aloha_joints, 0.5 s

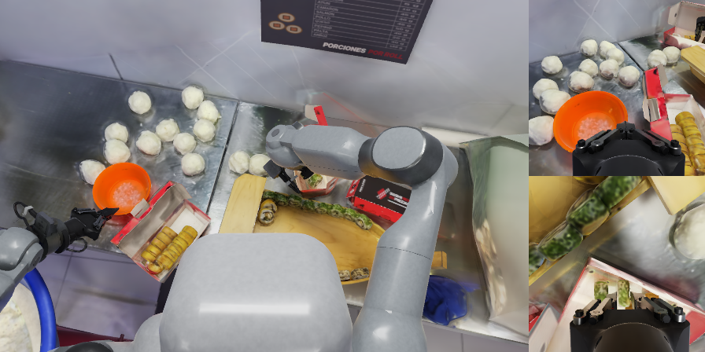R joints 39 72 -109 81 15 -23 -51, 571 -159 39, 23 -23 -94, 77 64 3, 22. L joints 144 -12 -86 -112 -59 13 21, 409 345 146, 61 -46 -64, -60 -80 0, 0. Camera -22 -46 1253, 43 1 -90, 0 -100 -1
[2.512, -0.211, -1.503, -1.954, -1.026, 0.228, 0.372, 0.00, 0.676, 1.252, -1.895, 1.411, 0.269, -0.398, -0.894, 0.25]

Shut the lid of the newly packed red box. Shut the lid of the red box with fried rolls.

[2.512, -0.211, -1.503, -1.954, -1.026, 0.228, 0.372, 0.00, 0.702, 1.243, -1.894, 1.436, 0.271, -0.398, -0.902, 0.26]
